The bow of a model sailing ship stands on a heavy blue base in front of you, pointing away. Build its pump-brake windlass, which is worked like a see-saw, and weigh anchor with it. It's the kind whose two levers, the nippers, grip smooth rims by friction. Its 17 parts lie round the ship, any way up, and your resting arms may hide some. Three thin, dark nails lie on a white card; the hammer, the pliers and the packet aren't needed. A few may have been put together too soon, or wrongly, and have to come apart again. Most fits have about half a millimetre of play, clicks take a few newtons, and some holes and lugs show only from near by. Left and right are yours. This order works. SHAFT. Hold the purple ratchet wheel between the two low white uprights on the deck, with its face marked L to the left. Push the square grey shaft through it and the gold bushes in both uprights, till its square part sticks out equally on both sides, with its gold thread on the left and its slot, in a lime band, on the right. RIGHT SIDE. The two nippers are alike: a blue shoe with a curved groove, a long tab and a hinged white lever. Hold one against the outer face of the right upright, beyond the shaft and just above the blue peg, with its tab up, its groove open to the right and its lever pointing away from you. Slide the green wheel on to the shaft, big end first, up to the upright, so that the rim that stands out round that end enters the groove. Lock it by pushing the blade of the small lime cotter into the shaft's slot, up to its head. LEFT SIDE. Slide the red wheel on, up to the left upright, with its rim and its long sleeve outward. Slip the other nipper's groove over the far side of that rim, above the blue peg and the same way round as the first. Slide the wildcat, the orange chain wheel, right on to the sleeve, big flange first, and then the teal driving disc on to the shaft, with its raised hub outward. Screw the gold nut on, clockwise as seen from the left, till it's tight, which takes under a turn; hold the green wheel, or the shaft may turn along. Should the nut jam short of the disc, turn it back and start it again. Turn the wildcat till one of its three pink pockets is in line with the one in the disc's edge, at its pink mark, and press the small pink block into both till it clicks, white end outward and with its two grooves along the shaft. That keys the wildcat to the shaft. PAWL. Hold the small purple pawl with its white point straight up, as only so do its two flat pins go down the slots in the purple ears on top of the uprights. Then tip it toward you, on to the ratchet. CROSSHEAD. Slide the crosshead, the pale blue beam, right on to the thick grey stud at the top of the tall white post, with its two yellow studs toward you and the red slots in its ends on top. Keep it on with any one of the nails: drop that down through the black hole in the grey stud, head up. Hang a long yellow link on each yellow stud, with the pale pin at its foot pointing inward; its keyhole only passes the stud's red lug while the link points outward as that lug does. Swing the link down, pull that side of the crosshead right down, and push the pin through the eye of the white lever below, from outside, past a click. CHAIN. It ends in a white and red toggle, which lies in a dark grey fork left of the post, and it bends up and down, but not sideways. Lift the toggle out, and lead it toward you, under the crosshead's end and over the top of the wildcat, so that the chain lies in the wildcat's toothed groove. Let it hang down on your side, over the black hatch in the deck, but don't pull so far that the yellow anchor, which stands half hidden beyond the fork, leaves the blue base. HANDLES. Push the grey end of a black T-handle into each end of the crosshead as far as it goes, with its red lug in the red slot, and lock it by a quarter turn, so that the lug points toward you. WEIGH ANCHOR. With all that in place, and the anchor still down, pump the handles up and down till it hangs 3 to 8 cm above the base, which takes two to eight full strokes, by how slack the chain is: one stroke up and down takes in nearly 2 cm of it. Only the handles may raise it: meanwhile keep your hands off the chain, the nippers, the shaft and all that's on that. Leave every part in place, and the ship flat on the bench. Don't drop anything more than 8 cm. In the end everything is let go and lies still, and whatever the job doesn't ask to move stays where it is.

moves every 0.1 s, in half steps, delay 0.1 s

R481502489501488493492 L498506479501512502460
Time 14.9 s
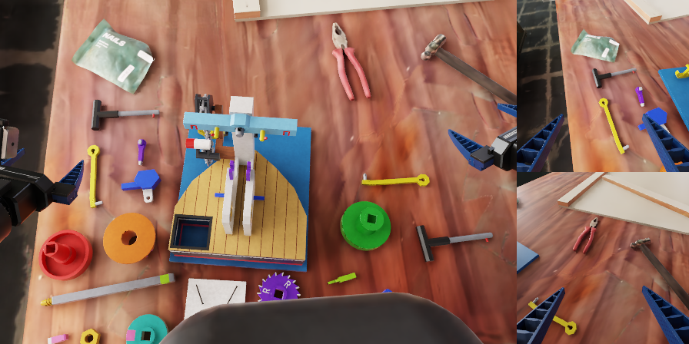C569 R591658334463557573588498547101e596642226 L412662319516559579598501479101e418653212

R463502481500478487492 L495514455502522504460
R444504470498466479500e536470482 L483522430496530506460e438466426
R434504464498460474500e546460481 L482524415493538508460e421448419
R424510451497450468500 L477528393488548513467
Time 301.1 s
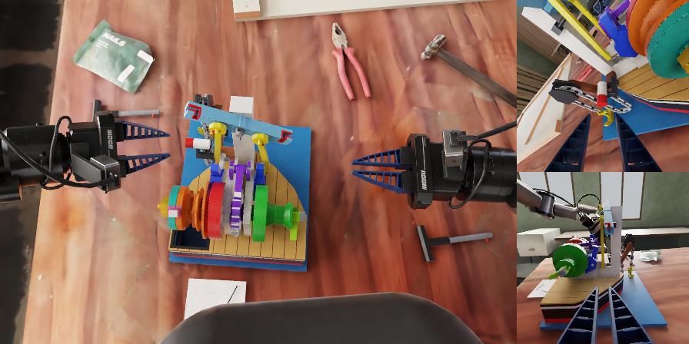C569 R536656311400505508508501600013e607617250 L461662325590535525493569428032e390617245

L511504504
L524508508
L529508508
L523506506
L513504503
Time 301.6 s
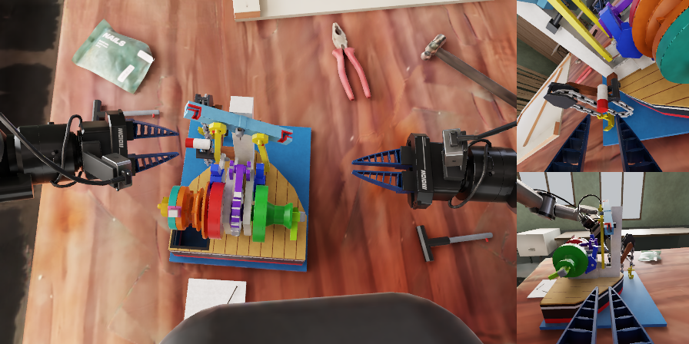C569 R536656311400505508508501600013e607616250 L465663326590535525493568427032e392618246

L513504503
L513504503
L513504503
L511504504
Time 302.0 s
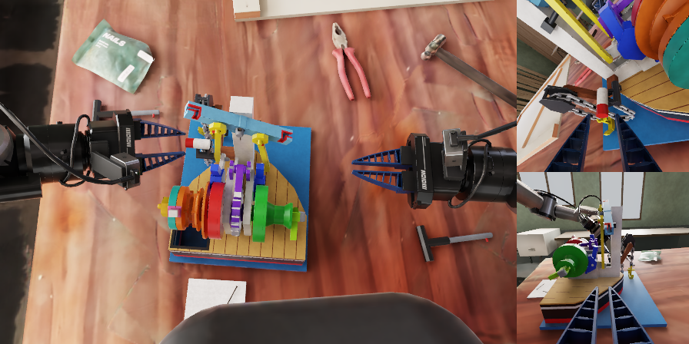C569 R536656311400505508508501600013e607616250 L467664327590535525493568427032e393619247

L511504504
L511504504
L510502502
L505500502
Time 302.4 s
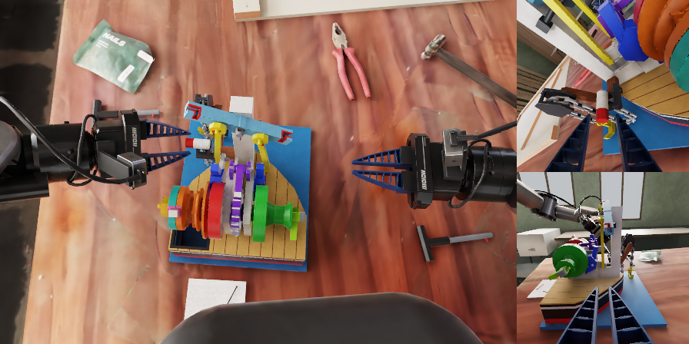C569 R536656311400505508508501600013e607617250 L469665327590535525493568427032e394620248

hold
L501500502500498500468
L500502500500498500468
L499502498500500500482
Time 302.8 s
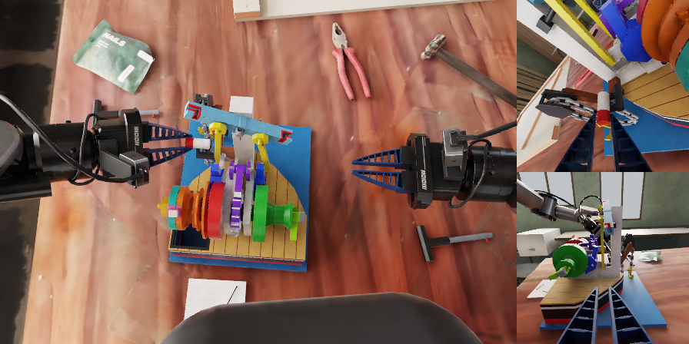C569 R536656311400505508508501600013e607617250 L470665327590535525494569427017e394620248

L500500500500500500485
L500500500500500500485
L500500500500500500485
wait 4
L502472499503498501490
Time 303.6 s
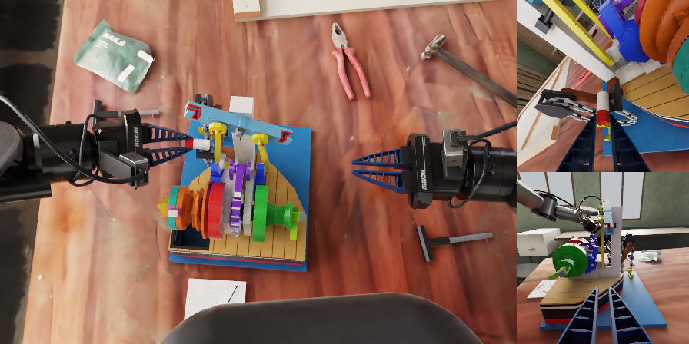C569 R536656311400505508508501600013e607617250 L470665327590535525494568427016e393619247

L504444498505494502490
L501432484510496502490
L498438470512500501490
L494446458513500498490
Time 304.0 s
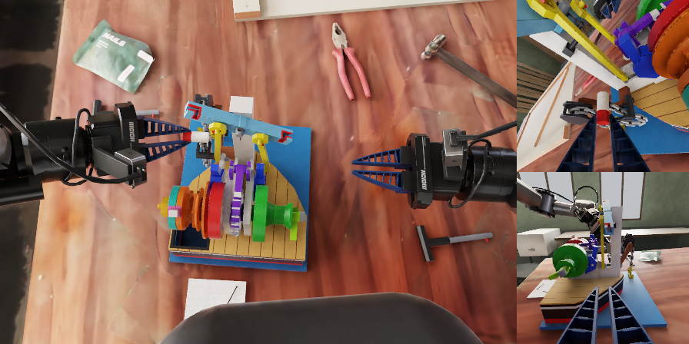C569 R536656311400505508508501600013e607617250 L470654325589535529495572431016e388614243

L494448454514500497490
L494460445515500499490
L492466441515500499490
L492476437517500498490e479500428
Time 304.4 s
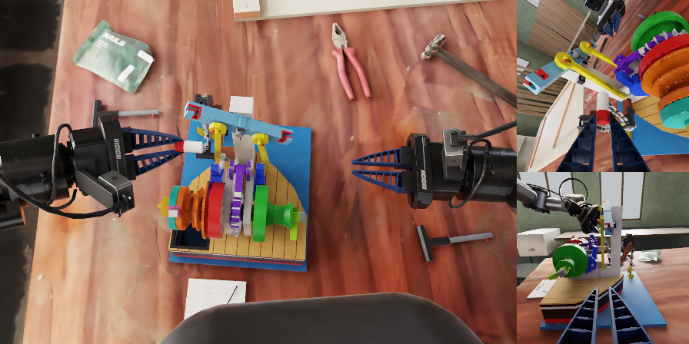C569 R536656311400505508508501600013e607617250 L469644315590530533495579439016e382610232

L493480434517500498490e485508422
L492488432517500498490
L492494432517498498490
L492500432517498498490
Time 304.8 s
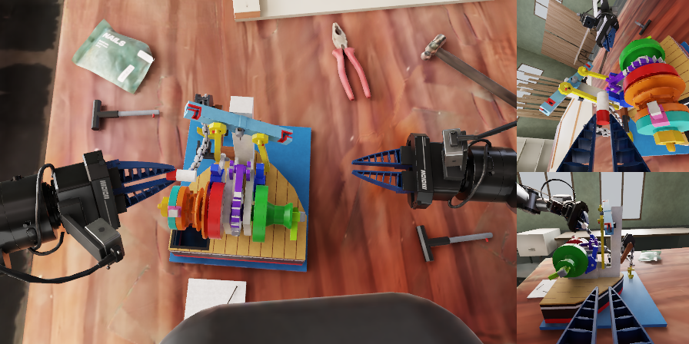C569 R536656311400505508508501600013e607617250 L468641302590524536496587451016e379610216

L492502430519500497490
L492514435521498496490
L493526438521498496490
L494538445523498497490
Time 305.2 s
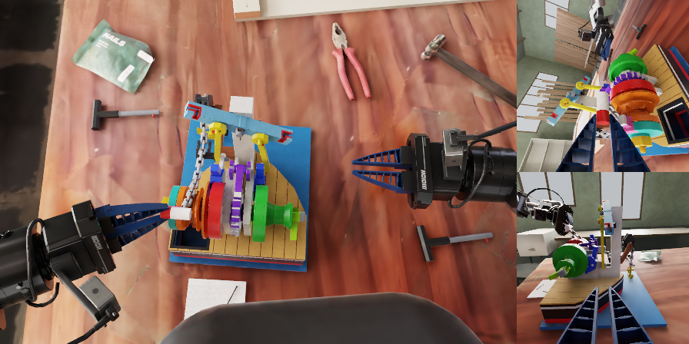C569 R536656311400505508508501600013e607617250 L467642288590517540497594465016e381614200

L493544452523498497490e557566426
L494556467519498497490e560570447
L495562482516498496490
L500562496513500495490
